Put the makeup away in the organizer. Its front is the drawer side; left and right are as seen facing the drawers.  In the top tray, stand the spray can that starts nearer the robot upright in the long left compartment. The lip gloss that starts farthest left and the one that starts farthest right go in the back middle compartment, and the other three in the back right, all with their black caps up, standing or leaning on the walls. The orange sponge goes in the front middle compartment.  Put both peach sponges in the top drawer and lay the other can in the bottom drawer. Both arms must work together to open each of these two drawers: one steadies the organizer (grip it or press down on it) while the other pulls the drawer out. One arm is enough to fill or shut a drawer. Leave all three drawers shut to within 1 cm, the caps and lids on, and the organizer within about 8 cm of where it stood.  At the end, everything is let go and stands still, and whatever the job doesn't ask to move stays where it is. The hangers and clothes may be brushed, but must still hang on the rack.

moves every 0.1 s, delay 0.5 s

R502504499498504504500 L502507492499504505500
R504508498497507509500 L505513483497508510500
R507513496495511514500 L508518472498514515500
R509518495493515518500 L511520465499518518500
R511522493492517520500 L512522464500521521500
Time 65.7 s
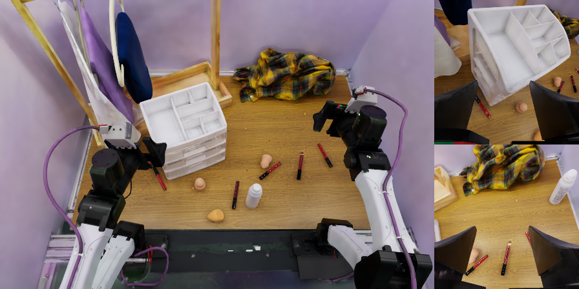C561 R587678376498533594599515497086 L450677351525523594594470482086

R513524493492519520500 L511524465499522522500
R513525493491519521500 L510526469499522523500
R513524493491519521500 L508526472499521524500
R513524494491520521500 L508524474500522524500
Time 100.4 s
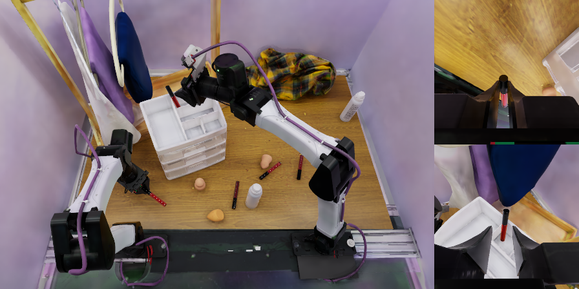C561 R473655384412521544542487590033 L437723331499599513559490580012

R539532477500489479500 L498463505512503508490
R540533478501488478500 L498462506513502508490
R541535478501488478500 L497461506513501508490
R539537479500488478500 L498462507513501507490
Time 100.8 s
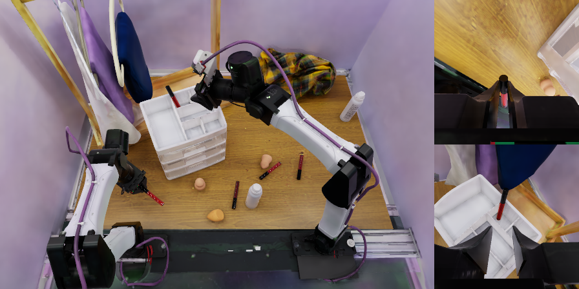C561 R483657380414532540534477591033 L436715330497598521561485578012

R541539478499488478506 L499460508514500507490
R542537478500488478506 L500460509514500507490
R542537479500488479500 L500460510514500507490
R543537478500488479500 L500459511515500506490
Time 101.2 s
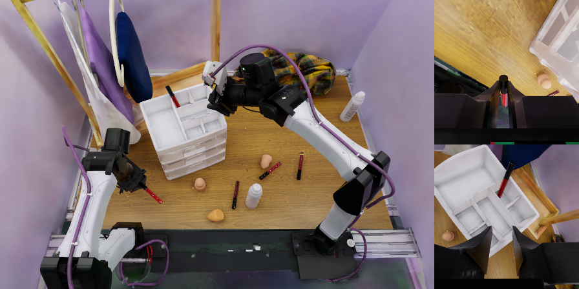C561 R494661375418544537523467592033 L437707331494595531567481572012

R544536479500488479500 L500459512515499506490
R543537480499489479500 L501459512516499506490
R544537480499489478500 L503458513516499506490
R545538480500489478500 L503458515517499505490
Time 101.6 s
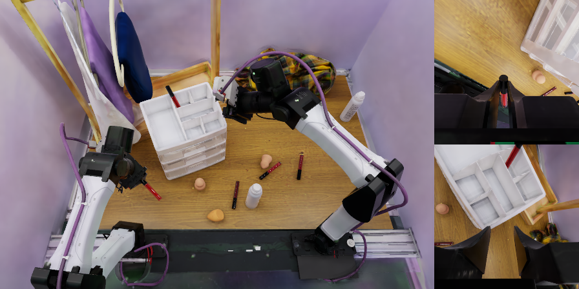C561 R506667371425556533510460591038 L439698333491591541572478565012

R545538481500489478500 L502459515516499505490
R546538481499489478500 L502459517517499505490
R546537481499489477500 L504458518518499505490
R544536482499489478500 L504460518517499504490
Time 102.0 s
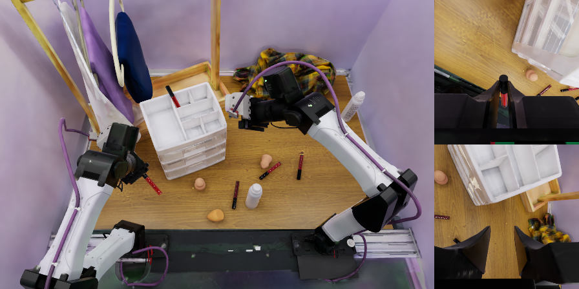C561 R518673367431566531496454589038 L442690335489585551577475559012

R545538480498489477500 L505460520518499504490
R545538480498488477500 L506458522519498503490
R542536481497489479500 L507459523519498503490
R542538480497489478500 L511456525520499502490
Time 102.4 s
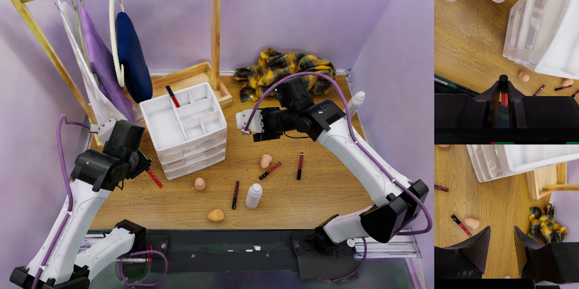C561 R530679363441575531482450585038 L445681338489578561581472551012

R542539480496489478500 L511456526521499502490
R538537480495489479500 L510458524520499501490
R539538481494489478500 L511457525520499501490
R539540481494489478500 L512456526521499502490
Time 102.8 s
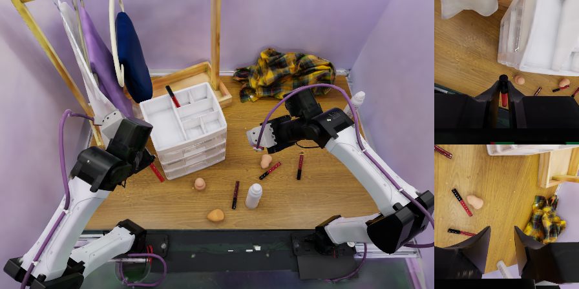C561 R542686360452582531467451580038 L448675341489572569586472543012

R535538481493490480500 L511457524520499502490
R536540481493490479500 L512456524521500502490
R535540483493490478500 L512455525521499502490
R530538484493492480500 L510457523519499501490
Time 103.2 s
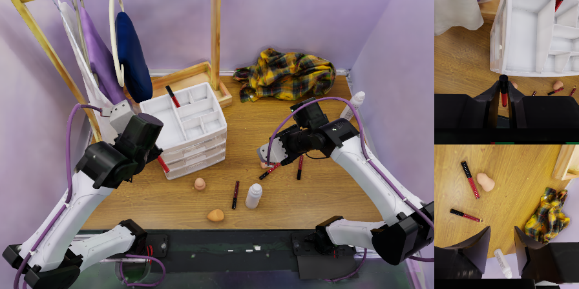C561 R552693357464588531453454575038 L453670346489564576588472538012

R529540487493492479500 L513456524520499502490
R527540491493492479500 L513456525520498502490
R523537492493493481500 L511458522519498501490
R520537493493493481500 L511458521519498501490
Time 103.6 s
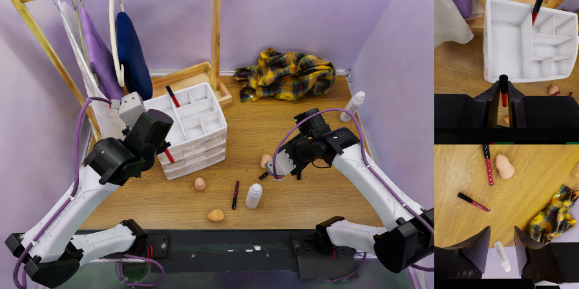C561 R562702353477593529440463571038 L457664351489555583591472530012

R515535495493494482500 L508459519518497500490
R514536495492495483500 L507459518517497500490
R511533494492495485500 L506463516515497499490
R509526494492496487500 L504466513514497498490
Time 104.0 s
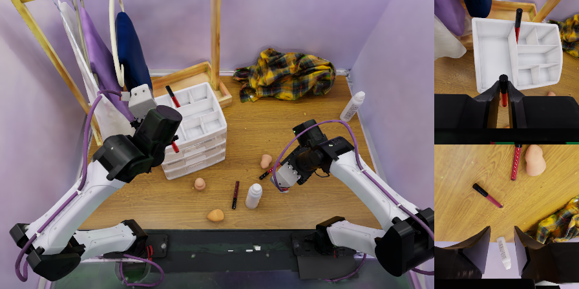C561 R569712351492596527431475568038 L463659356490546588594475524012

R507523493493496489500 L502466510513497497490
R506521491492496490500 L501468508512496496490
R506523489491497490500 L500472508510496497490
R506522488490497490500 L501474507510496497490
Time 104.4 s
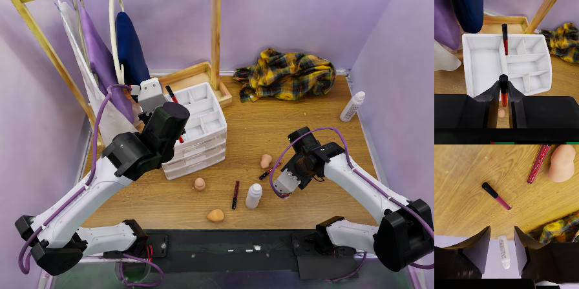C561 R572720351503596527426484566038 L467656360489538592595478520012

R506522488490497490500 L501474507509497497490
R507522487490497490500 L501472506510497496490
R507520487491498492500 L499474505509497496490
R507517487491499493500 L498475504508497496490
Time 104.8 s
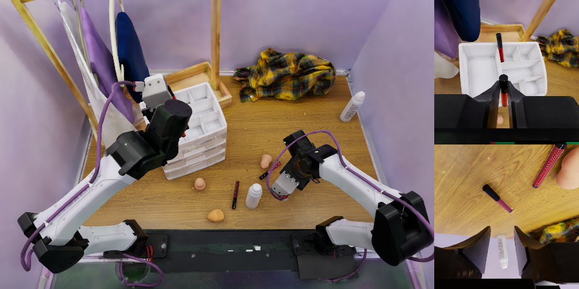C561 R573723352508596528425487564038 L468653362489533594596478519012

R507514488491499494500 L497477503507497496490
R506512488491499494500 L497478503507497496490
R507513487490499494500 L497478503507496495490
R507513486490499494500 L497478502507496495490
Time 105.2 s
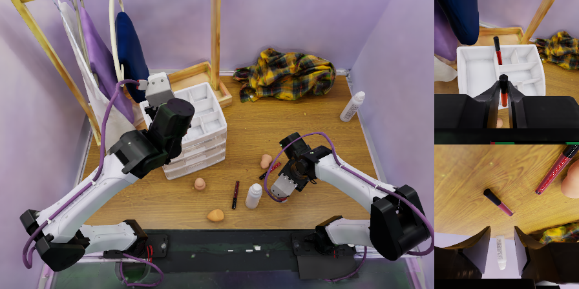C561 R572726352511595527423491563038 L469652364489530595596479518012

R506511487491499494500 L497480502506497495490
R505506489493499496500 L498485501505498496490
R504503491495499497500 L499492501502499498490
R503501494497500498500 L499497500
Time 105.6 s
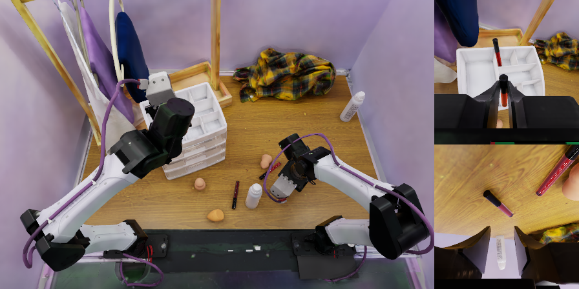C561 R572727353512595528423491563038 L469651364489529595596479518012

R502500497
L500502499
L500504499
R499500502 L500504499
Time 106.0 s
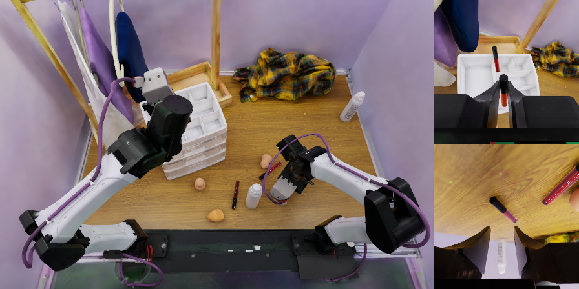C561 R573729350516596522422498563038 L469646365487524596595474519012

R499499502 L500504499
R499499502 L500504499
R499499502 L500504499
R499499502 L500503500
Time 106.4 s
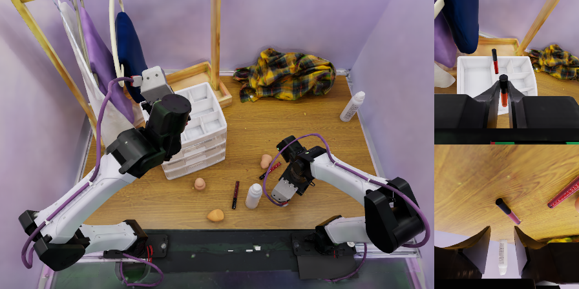C561 R574729349517597520422501563038 L469645365487524596594473519012

R499499502 L500502500
R499499502
R499499502 L501502500
R497503505502500502500 L504492508506501497490
R496506508504500503500 L506482516513501495490
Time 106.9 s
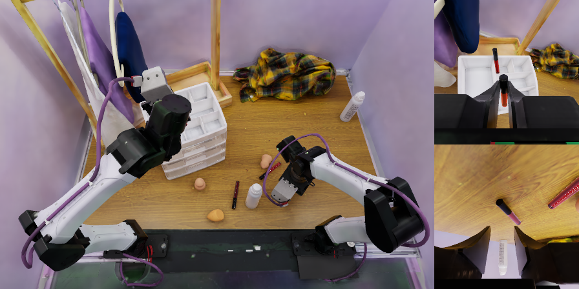C561 R574730349517597520422501563038 L469646365487524596595474519012

R497514507503500502500 L503480525518500495490
R499522505 L499481530521499496490
R501526501 L494482531523497496490
R501525500 L493481530525497495490
R500521501501501501500 L494485527525498496490
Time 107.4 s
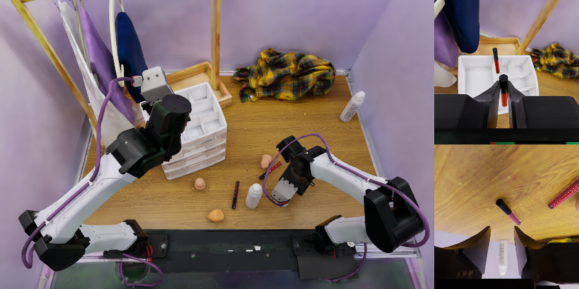C561 R574730350517596521422500563038 L469644366488522597594473518012

R500519501 L493489524524498496490
R501516501500501501500 L496498518521499497490
R502514499 L499506514517500498490
R502509499 L501515509513501499490
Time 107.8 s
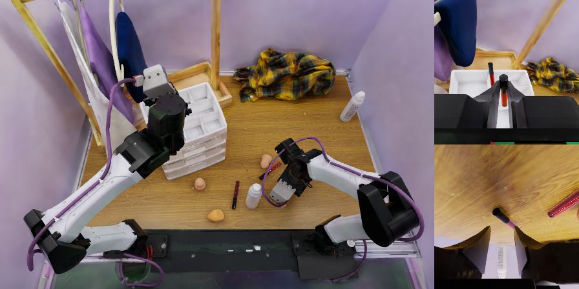C561 R574736350517596520422500563038 L468645374484507598594469518012

R502507498 L501520506510502498490
R502507497 L501526503507502499490
R502507496 L501532502505502499490
R501507496498500500461 L502533502503502501490
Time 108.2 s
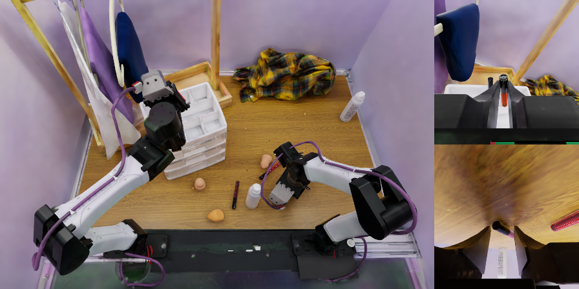C561 R574740350517596520422500563038 L466647380479491597592465516012

R501507495498500500461 L502531502502502501490
R501506496498500501474 L502521502502502501490
R501506494497500501488 L501515501502502501490
R502506493497500501488 L501509500502502501490
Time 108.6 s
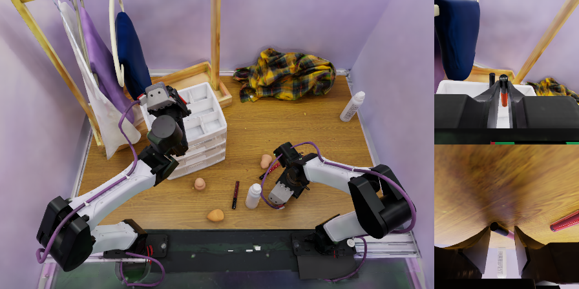C561 R574740351517596522422499563038 L466657381479487597592464515012

R501506493497500501488 L501505500502502501490
R503500488494500500490 L501504500502502501522
R505494482492500499490 L501504500501502502522
R503481483492500501490 L501505500501502502521
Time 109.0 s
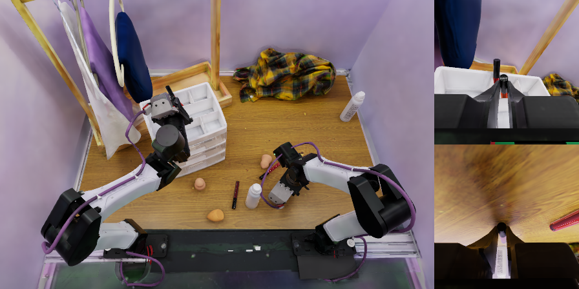C561 R574740351517596523422499563013 L466665382479487597592465516012

R501469485492500504490 L501506500500503502500
R499456493495504510490 L499505494498501503500
R497448503498507514490 L498502489497500504500
R496447504499510518490 L499497478496501505500
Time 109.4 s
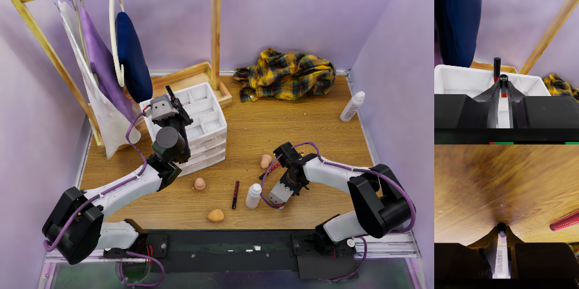C561 R574740351517596523422499563013 L466665382479486597592463515031

R495451502498512519490 L501494469495503506500
R490454500498513520490 L504494464493507509500
R486454502498514520490 L504498465491509512500
R482454504498516520490 L504506468488512516500
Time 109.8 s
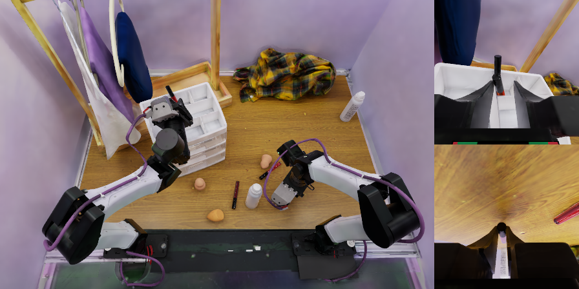C561 R575732348512598517424498565012 L466667381480486597593466515033

R480454506498517521490 L507512470485515520500
R478456507498519521490 L512516471484518521500
R476460508496519521490 L515516471484520521500
R474462509495520520490 L517512471486521520500
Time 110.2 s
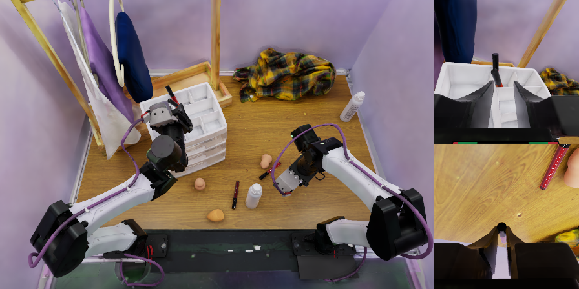C561 R574720350498599516433487573013 L467661372487487598595469508033

R472462511495520520490 L517509470487522518500
R470461512495521520490 L516510469487522517500
R468462512494520521490 L516511469487522517500
R467462512494520521490 L516513468488522517527
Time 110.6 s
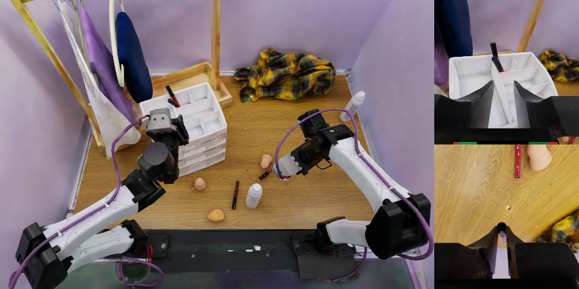C561 R568709354483597517447476582013 L469665363503498600599485497033

R464463512494520521490 L516515468488521516527
R462462513494519521490 L516516467488521516520
R460461513493519521490 L515516468489521515500
R459461515493519522490 L514515468489521515500
